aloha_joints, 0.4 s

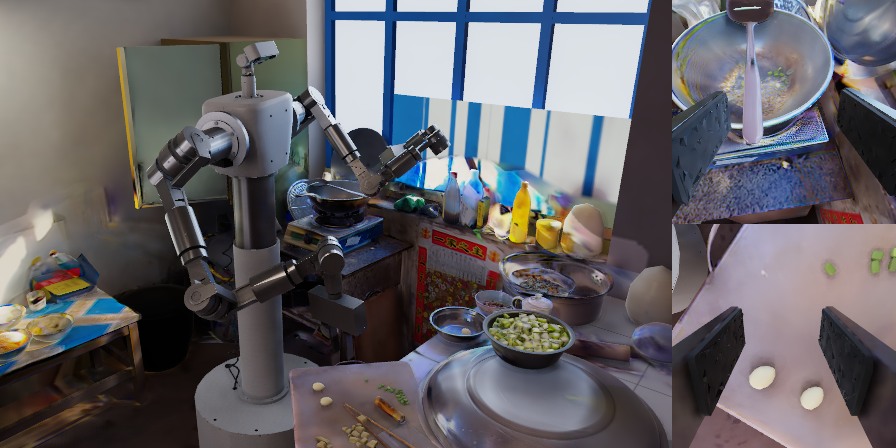R joints 133 -61 -116 -89 47 109 -40, 442 -358 108, 9 10 -99, 92 -40 4, 42. L joints -130 -98 67 -94 96 134 -73, 261 635 361, -69 38 -62, 47 88 0, 62. Camera 904 -1674 986, -32 88 -34, 94 34 0
[-2.269, -1.718, 1.161, -1.640, 1.671, 2.341, -1.278, 0.66, 2.314, -1.064, -2.029, -1.557, 0.820, 1.903, -0.705, 0.45]

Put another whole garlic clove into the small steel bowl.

[-2.260, -1.719, 1.156, -1.645, 1.670, 2.341, -1.282, 0.66, 2.263, -0.966, -2.092, -1.556, 0.829, 1.902, -0.828, 0.45]
